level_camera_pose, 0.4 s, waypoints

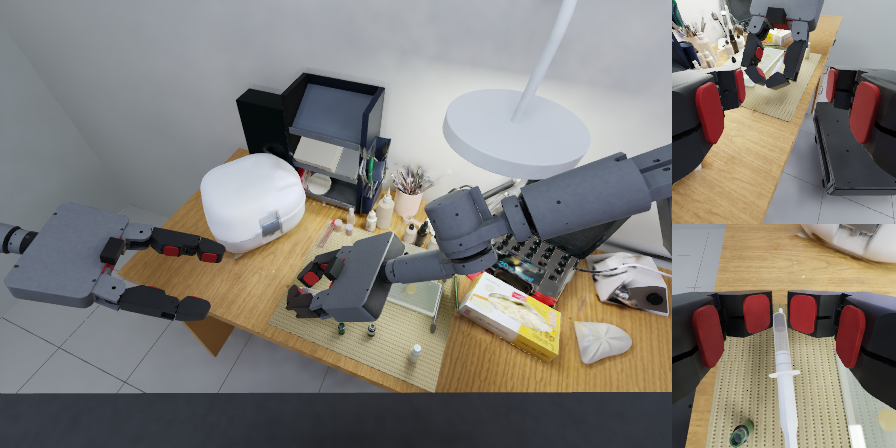R -93 698 391, -64 70 30, 42 0 91, 2. L -256 563 330, 90 43 0, -2 6 -100, 106. Base. Head 0 50. Camera 759, 0 76 65, 100 0 0
R477675348436570530542500591002 L436641333590543500498506400106 B500500500 E500500

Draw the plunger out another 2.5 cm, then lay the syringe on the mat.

R471682349429565528537500593000 L436641332
